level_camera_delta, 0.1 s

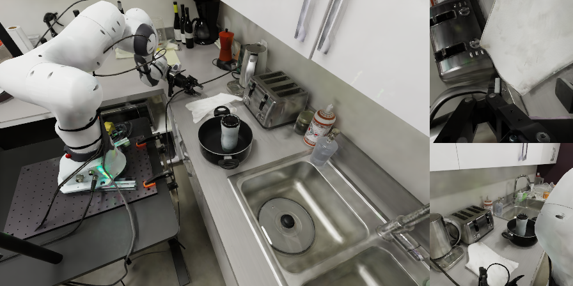R -82 677 1013, 89 33 -31, -25 93 26, 64. Camera 733, 0 75 66, 100 0 0

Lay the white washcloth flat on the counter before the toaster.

R485501524501500524501
